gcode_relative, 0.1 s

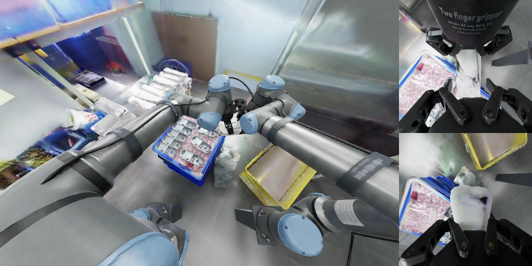R 476 -170 790, -3 17 -98, -99 -17 0, 63. L 461 -97 825, 5 -29 -96, -98 -17 0, 87. Camera 86 43 1364, 53 4 -85, 2 -100 -3

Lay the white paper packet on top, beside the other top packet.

T1 G91 G1 X0.0 Y0.0 Z0.0 A0.0 B0.0 C0.0 S22.9
T2 G91 G1 X0.6 Y-2.6 Z-8.5 A0.0 B0.0 C0.0 S87.1
